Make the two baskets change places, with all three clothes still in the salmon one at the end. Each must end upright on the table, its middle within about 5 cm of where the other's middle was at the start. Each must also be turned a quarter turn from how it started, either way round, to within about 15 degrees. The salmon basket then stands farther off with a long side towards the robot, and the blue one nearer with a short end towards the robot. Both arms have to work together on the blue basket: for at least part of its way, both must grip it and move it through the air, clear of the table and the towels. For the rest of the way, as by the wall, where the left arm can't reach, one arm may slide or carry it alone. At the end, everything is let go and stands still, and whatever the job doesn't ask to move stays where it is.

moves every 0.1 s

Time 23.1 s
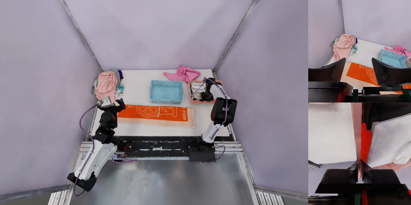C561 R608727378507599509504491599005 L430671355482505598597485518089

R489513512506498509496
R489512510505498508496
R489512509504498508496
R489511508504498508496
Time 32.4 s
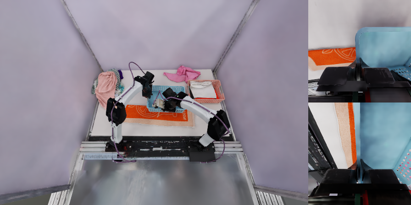C561 R523712347467594512508490599004 L486711378513595528599489492004

R529482441503503499497 L533477441505501497496
R541482450503504499497 L547478452505502497496
R549483457503505499497 L555480459503502498496
R549486472502505500497 L556483474503502498496
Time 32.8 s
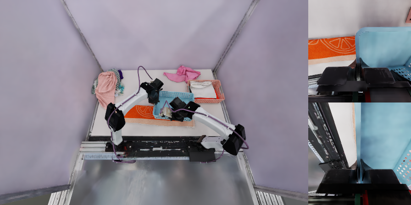C561 R536707329469594515512488599004 L500705363516594530598488486004

R547488485502506500497 L554484486502502499496
R538493495501504500497 L544492496501501499540
R529496500 L534496499500500500540
R516498501 L517498497500498500535
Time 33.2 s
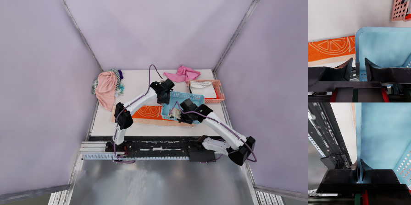C561 R548704326470594517519488597004 L516703362520593531597486481042

R507499502 L505499496499497501505
R502499502502497500497 L496488495501497501500
R500499504502498501497 L495477497504497501500
R500499504 L493457499508497500500
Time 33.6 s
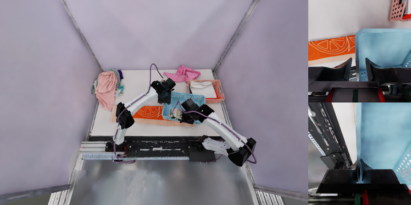C561 R549704326470594516517489598004 L516699362520593531597485481045

R500499504 L491443500511496499500
R500499504 L489444498511496500500
R499498504 L487452497509496501500
R498498504 L487474495505496503500
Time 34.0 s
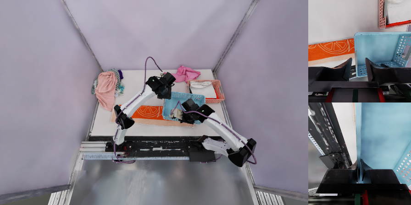C561 R549704326470594516516488598004 L516682363524588542597482481045

R498499504 L489491495502496504500
R498499504 L492504496500497505500
R498499503 L494504497500497504500
R499500502 L496504498500497503500
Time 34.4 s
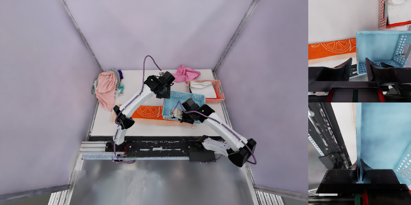C561 R549704326469593517517487598004 L514680362522588542597484482045

L497503498500498503500
L498503498501498502500
L499502499
hold
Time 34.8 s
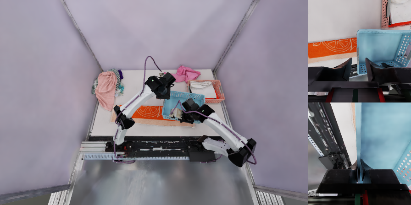C561 R549704327469593518517487598004 L513681362519588543598487483045

hold
hold
hold
hold
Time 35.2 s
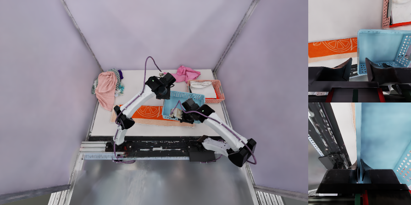C561 R549704327469593518517487598004 L513682362518589543598488484045

L501497501
R509501500500504499497 L493491500
R517503500500508499497 L485486498
R530504501500515499497 L469480495503500500500
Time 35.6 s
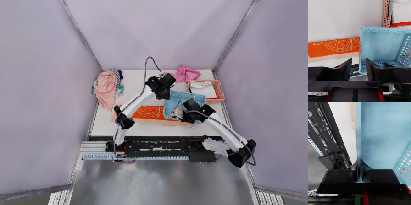C561 R551705327470593519521487597004 L512682361518589542598488484045

R537503501500519499497 L457473492506501500500
R543502504500524499497 L441471491511502500500
R544502505499526499497 L435470493516503500500
R543502508498527499497 L434478495519503501500
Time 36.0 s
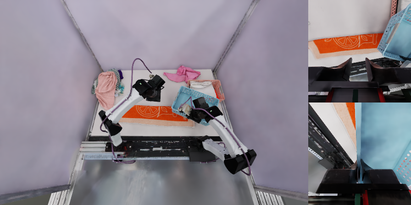C561 R564705330476593529547485587004 L494677356516587547598491483045

R540502510497528499497 L439483499521504501500
R537500512497528499497 L448490503521504502500
R534500514497528499497 L455494505519504503500
R533497514499529499497 L467494507517503503500
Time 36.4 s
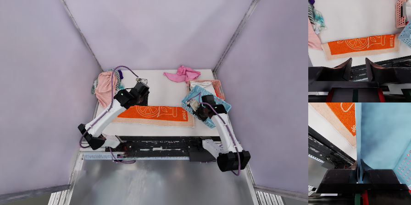C561 R576707333485594530570489571004 L476676353515578561598496480045

R532493515501530499497 L474495508514503503500
R532490512503531499497 L486495509510503502500
R533489509504532498497 L493495509507502501500
R533489502504533498497 L499495508504502501500
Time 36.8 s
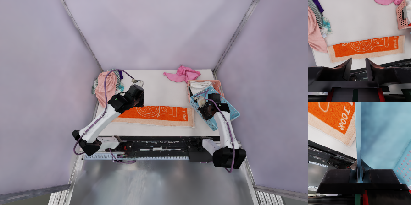C561 R585708334494595531588490547004 L471675353516573567598499478045

R533490496504533498497 L500497506503501501500
R535496491503534498497 L499497505
R536503487503534497497 L499497505
R534526488502529497497 L500498504
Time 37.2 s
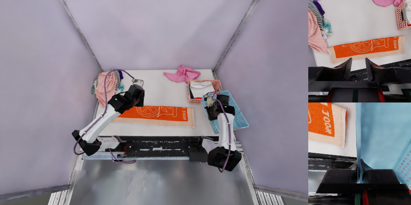C561 R595708331505594534598489515004 L471675354516572568597500478045

R532549488500525497497 L500499503
R524558493500517498497
R520555501501511497497
R516540510504506496497
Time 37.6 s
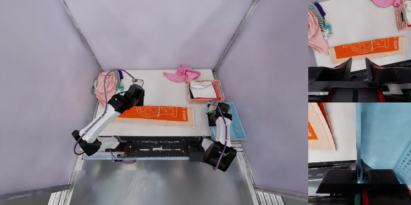C561 R599727325509596528600491499004 L471674355516571568597500477045

R514530514505504495497
R512519512505503495497
R510514510504503495497
R508507507503503496497
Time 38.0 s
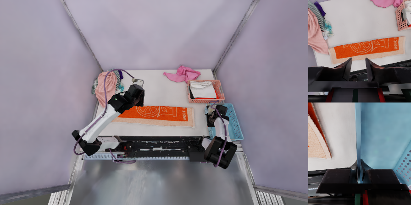C561 R601734328511594532599490497004 L471674355515571568597500478045

R507504504501503497497
R506501502500502497497
R505500501500502498497
R504500499499502498497
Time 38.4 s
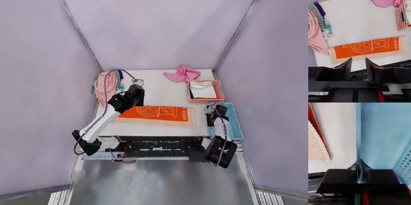C561 R602735329512594533599489497004 L471675355515571568597501478045

R504500498499503498497
R503500498499502498497
R502500498
hold
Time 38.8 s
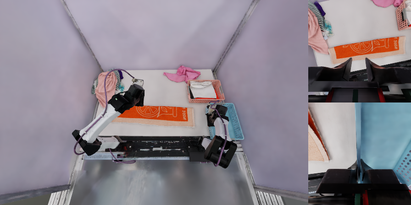C561 R603735329514594532599487496004 L471675355515571568597501478045

hold
hold
hold
hold
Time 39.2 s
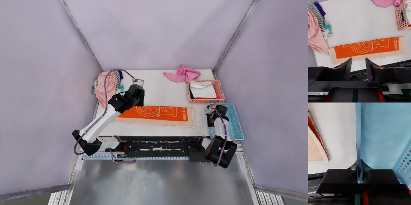C561 R603735328514594532599487495004 L471675355515571568597501478045

R500500501500500500539
R500500501500500500539
R499500500500500501532
R497501499
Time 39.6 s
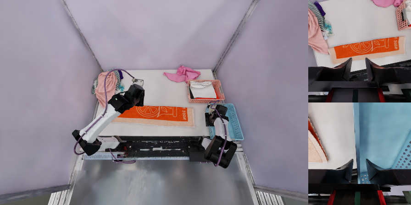C561 R604735329516593533599485494041 L471675355515571568597501478045

R496501498
R496501499
R497501498
R496490494
R494480491
R492462486
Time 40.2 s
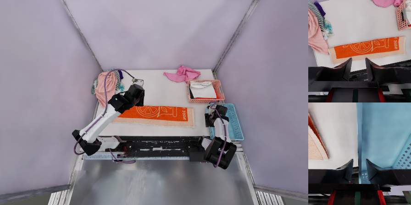C561 R603733327515594531599486495041 L471675355515571568597501478045

R492447486
R489434482
R485430476
R475434484496500503500
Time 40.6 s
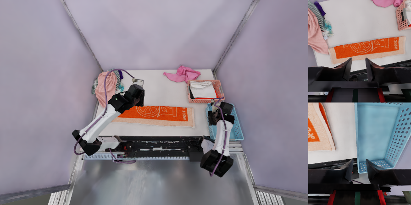C561 R601712325518591537598483494041 L471675355515571568597501478045

R467440494494500504500
R464454505494500504500
R469464509493503503500
R480476507494507501500
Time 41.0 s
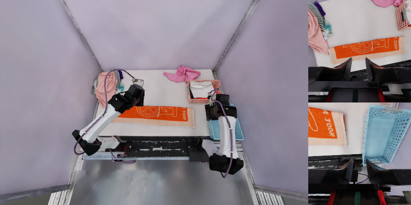C561 R590697329511593536599488500041 L471675355515571568597501478045

R486479507496507499500
R495485502498507498500
R500489499500506498500
R503493497500504498500
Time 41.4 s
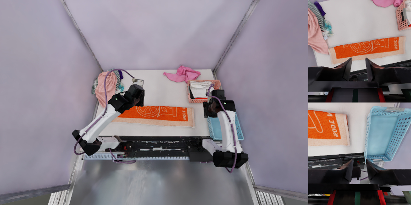C561 R587694331512594532599488497041 L471675355515571568597501478045

R503494498500503498500
R503494499
R503494500
R502494501
